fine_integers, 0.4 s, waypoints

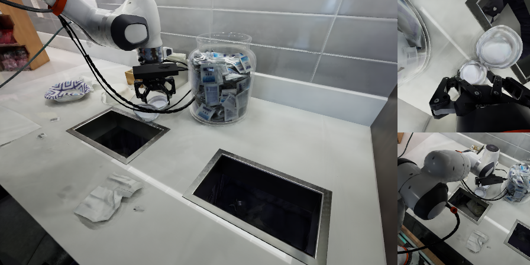R 690 -62 10, 0 0 -100, -76 65 0, 78. Camera 245 -575 381, 64 46 -61, 58 -82 -1
68977,-6218,959,13215,-28482,47,7819

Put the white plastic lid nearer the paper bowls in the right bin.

69575,-5670,1409,13213,-28482,46,3800
